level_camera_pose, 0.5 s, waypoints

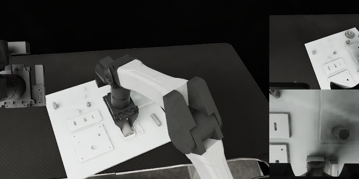R -31 674 480, -6 99 14, 90 -1 44, 29. L -283 498 438, -5 68 73, 100 0 6, 74. Camera 711, 0 72 70, 100 0 0
R492669370494599514590499544029 L429624359495568573600500506074

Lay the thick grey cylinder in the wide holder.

R493666371493598516590499544042
